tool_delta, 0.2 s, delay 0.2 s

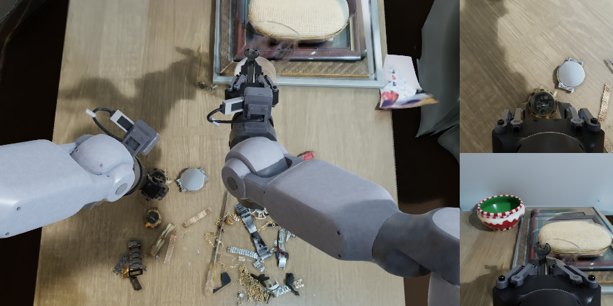R 39 1028 516, 1 51 86, 100 0 -2, 13. L -144 1141 322, 17 97 20, 76 1 -65, 49. Camera 1163, 0 95 32, 100 0 0

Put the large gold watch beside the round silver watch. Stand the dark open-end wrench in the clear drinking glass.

R490501504500499500514 L497501504500500501513
